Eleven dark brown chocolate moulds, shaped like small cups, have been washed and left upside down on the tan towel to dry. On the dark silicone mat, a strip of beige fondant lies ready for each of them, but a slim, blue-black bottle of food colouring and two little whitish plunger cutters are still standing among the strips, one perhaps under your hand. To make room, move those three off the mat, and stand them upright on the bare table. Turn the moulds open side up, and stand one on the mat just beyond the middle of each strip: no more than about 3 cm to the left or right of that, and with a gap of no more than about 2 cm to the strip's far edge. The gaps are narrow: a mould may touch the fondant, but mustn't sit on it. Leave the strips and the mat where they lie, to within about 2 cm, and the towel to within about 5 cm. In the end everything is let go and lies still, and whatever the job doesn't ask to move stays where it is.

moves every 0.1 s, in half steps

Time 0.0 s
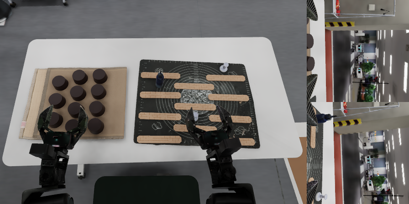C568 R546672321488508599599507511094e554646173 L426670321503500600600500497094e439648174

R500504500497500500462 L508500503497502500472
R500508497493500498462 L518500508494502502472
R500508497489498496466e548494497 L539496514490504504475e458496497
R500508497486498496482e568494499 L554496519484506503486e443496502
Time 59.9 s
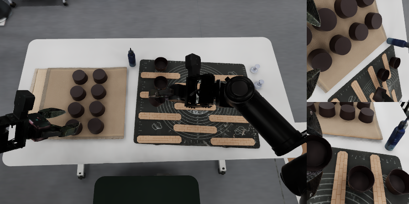C568 R503693332444579526583555510062e592627256 L429688308552573544578480441079e366592216

R529530506520490469490 L468524485496504538500
R516520500511494482490 L486508496499504520500
R511518501511494479490 L492508497497504518500
R517524507517492471490 L482518495497502530500
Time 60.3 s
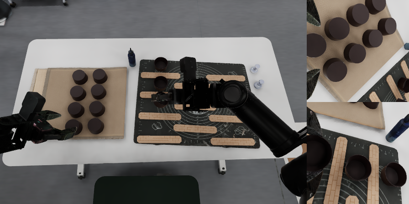C568 R508698333458585533591537520062e591627256 L423693306537584541580494440079e366593217

R503514500511492482490 L496508498499502520500
R500512500513492481490 L501504502501502507500
R504516505517492471490 L493510501501502507500
R492508497511494482490 L495510497
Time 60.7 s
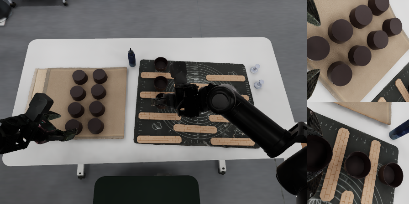C568 R509701333470587538594521527062e589628257 L423694306531586540579500439079e367596218

R494506500513492481490 L497510497
R504510505517492471490 L497512500
R492510497514490477490 L497514497e503516497
R493508498509492486490 L497514497
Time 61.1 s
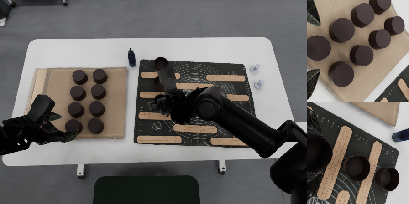C568 R509704333482587546594502533062e585629258 L423697306531586540579500439079e367598218

R501508502505498493490 L497512500
R498510501 L497514500
R498510501 L497512500
R500506500 L497508497
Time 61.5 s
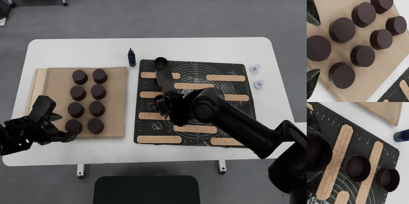C568 R509705333483587547594500534062e585629258 L423699306530586540579501439079e368600217

L497502497
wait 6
R498504501 L502510499
R496508501 L503520500
R497510500 L503530500
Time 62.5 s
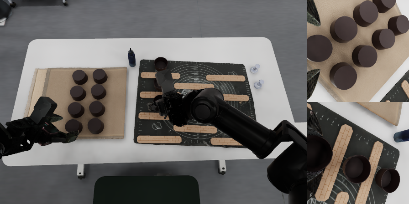C568 R508706334483587547594500534062e584630258 L423701306530586540579501439079e368601217

R499508498 L502534499
R502504499500500500523 L502528499499498498468
R502502499500500500523 L502518499499498498468
R502500499500500500520 L498508501500500500473
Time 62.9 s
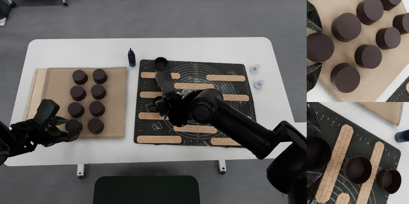C568 R508707333483587547594500534079e584630258 L423706306531586540580500439059e369605218

R502496499500500500509 L498504501501500502488
R500480500 L500498500498500501490
R500468500 L499492498498500501490
R494456502498500504500 L503468500500500500491
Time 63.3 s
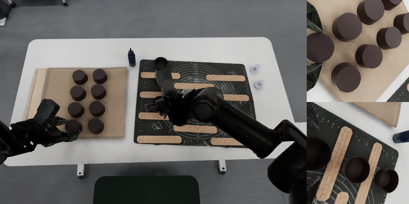C568 R507703333483587546594501534084e584629258 L423705305530587539580499440058e369604218

R490454501497502508500 L501446504
R483458502490506519500 L508436512505500496490
R477466499484508527500 L515436517505500490490
R477474501481510530500 L526448517506500479490
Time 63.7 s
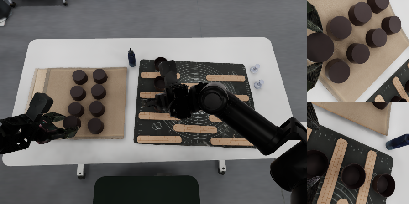C568 R502696332471587539594518529084e586628259 L426693306536584541580495440058e367597217

R475480498482512531500 L531462518506498471490
R473482497482512531500 L529478515503496470490
R473482494480510531500 L527484516503496470490
R475480498480510531500 L530482519505496469490
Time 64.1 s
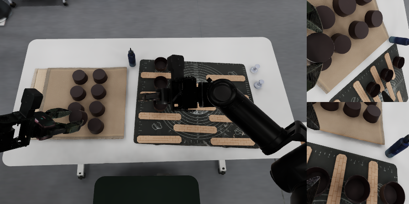C568 R497692331455584531589540520084e586628258 L432687309551574544578481440058e366595216

R475480498481512533500 L530484516505496469490
R472480495481512533500e492518485 L532486515505496469490
R472482495481510533500e489518488 L532488515504496468490
R469480495481510533500 L533488514504496468490
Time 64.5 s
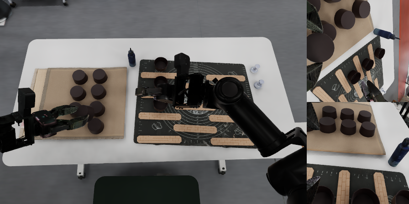C568 R490687330438575524578562507084e585631256 L439683313566559547573466441058e367599215

R473482497480510531500 L532486515505496469490
R469480495481510533500 L532486515505496469490
R470480497481510533500 L533486516505496466490e520558490
R469482495480510531500 L533486516505496466490e526562490
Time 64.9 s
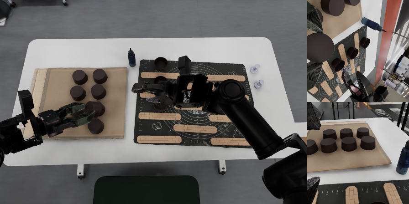C568 R484683329423561520561579492084e583634254 L447680316577540550564451441058e370608214

R472482495480510531500 L531482520505496469490
R471478494481510533500 L530478522505496469490
R472478495481510533500 L533474522505496466490
R469472495481510533500 L531472520505496466490
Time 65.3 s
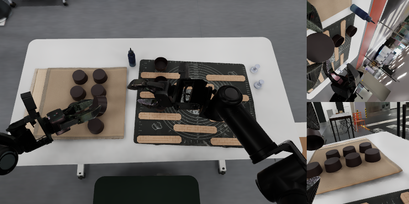C568 R477678328411542518537589475084e580637252 L454674319583517553551438440058e376621213

R471468494480510531500 L533468519506496468490
R472464495480510531500 L533462519506496468490
R470460497481510533500 L533460519505496466490
R476464497481510533500 L527462516505496469490
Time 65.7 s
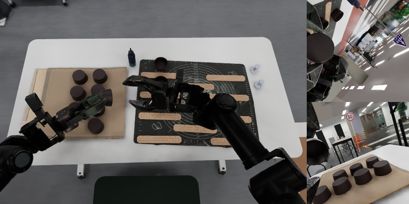C568 R470670327405523520514591460084e576641249 L461667322583495555536430439058e383630214

R482468497481510533500 L522466513505496469490
R490480498484508524500 L514476509503498476490
R493488498490504516500 L509488508502498485490
R497492500497502508500 L502494506502498493490
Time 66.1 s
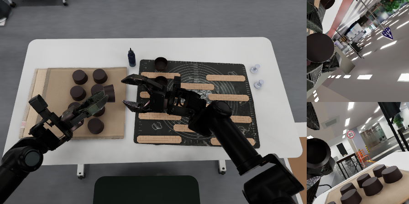C568 R468666326403511523498588452084e573643246 L464662324581482556527427437058e387635214

L501498504
hold
R500496503
R500496503
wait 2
R493498498 L507500502
R486500499 L514502504
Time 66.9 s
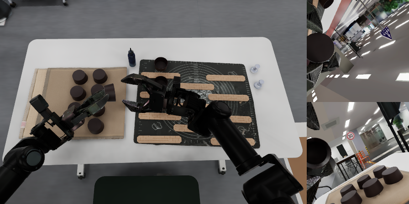C568 R467665327403509523497587452084e573643246 L464662324580481557526427437058e388635214

R478500496 L520504504
R476502494 L522504504
R483500493499500498468 L517504504
R490502495499500498468 L510502502
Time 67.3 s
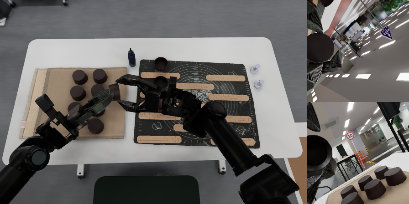C568 R464665326403510523497587451080e571644246 L468662325580480557526426437058e390637215

R496502495500500500473
R497502497500500500489e507496505
R497502497500500500492e508494506 L502502499500500500523
R499502496500498500491 L500502497500502500523
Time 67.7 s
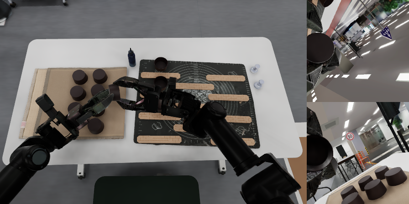C568 R464665326403509523497587451062e572644246 L468663325580480557526426437066e390637215

R504502499500498500492 L495500497500502500519
R511504504 L489500496500500500508
R528506505500500497490 L472498495500500503500
R545512509 L458498492
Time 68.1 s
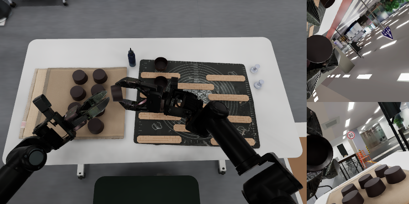C568 R467666326403510522498587451062e574643247 L465663324581481556527427437079e388635215

R551518503509498486490 L452504494499500514500
R549524495514494477490 L455516494496502525500
R545524487517490471490 L456518499495504534500
R541526483520490469490 L459522499495504537500
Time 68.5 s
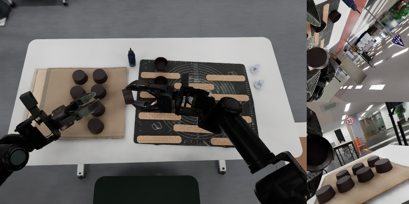C568 R476671325405525520515591461062e581640246 L456667324583499555539431440079e381627214

R540526478521490466490 L462522499496504538500
R538528477521490466490 L463524500496504538500
R537528475519490467490 L463522500496504538500
R537530475519490467490 L463522500496504538500
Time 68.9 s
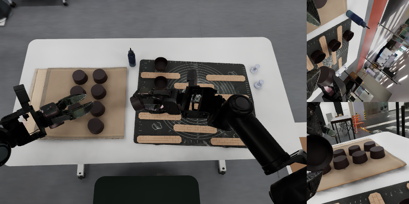C568 R485678321413545519540588476062e589637245 L448673323581525553556442441079e374617216

R537530475519488467490 L464524502496504538500
R536530474519488467490 L464524502495504537500
R537530475519488467490 L465524499495504537500
R536530474519488467490 L463524500493504538500
